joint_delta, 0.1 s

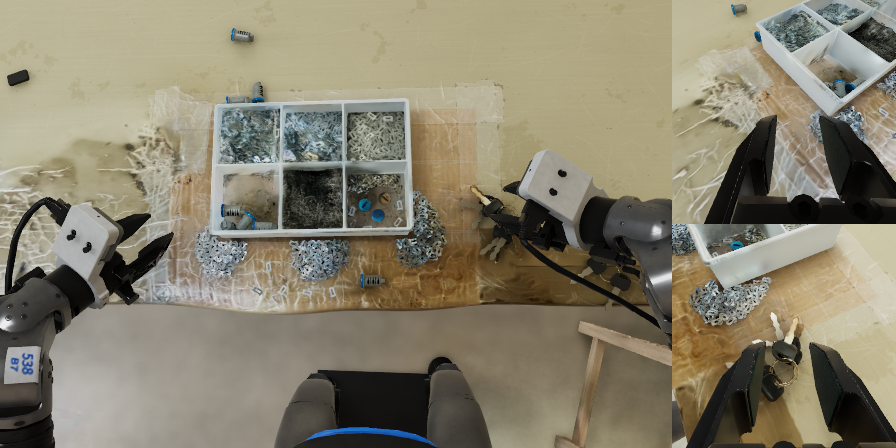R joints -47 -73 22 -6 50 40 51, 311 -143 49, 33 66 -68, 89 -45 0, 32. L joints 10 80 41 -14 -57 46 -43, 276 253 70, 66 -49 -57, -59 -81 0, 32. Camera 147 6 695, 21 6 -98, 2 -100 -6

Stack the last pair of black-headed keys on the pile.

R682438340380667553296501 L500500500500500500500501
